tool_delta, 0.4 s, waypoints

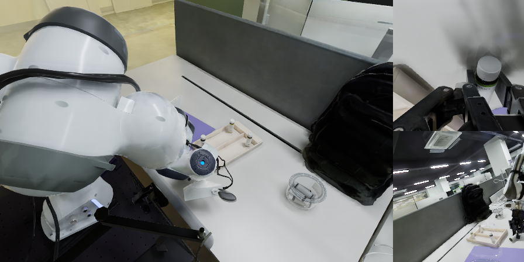R -10 737 507, -8 86 50, -99 0 -16, 23. Camera 753, 0 70 71, 100 0 0

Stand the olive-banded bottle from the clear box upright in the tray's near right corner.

R467474456486498548477
